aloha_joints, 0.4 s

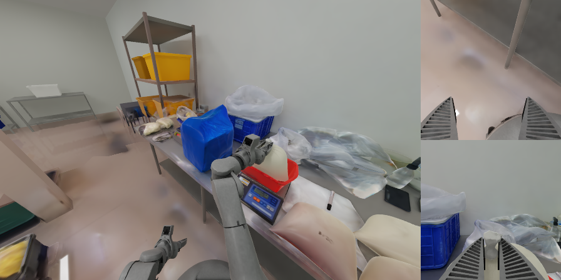R joints -56 24 -26 -117 -25 -30 -63, 559 -264 306, 64 -76 -4, -76 -64 -1, 24. L joints 84 0 0 -113 0 48 0, 344 232 -227, 51 1 -86, 0 -100 -1, 119. Base. Camera 51 25 623, 86 1 -51, 1 -100 0
[1.469, 0.000, 0.000, -1.977, 0.008, 0.844, 0.001, 0.99, -0.971, 0.422, -0.456, -2.036, -0.445, -0.518, -1.095, 0.20, 0.000, 0.000, 0.000]

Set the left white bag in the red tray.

[1.469, 0.000, 0.000, -1.977, 0.008, 0.844, 0.001, 0.99, -0.987, 0.426, -0.457, -2.040, -0.457, -0.521, -1.105, 0.00, 0.000, 0.000, 0.000]
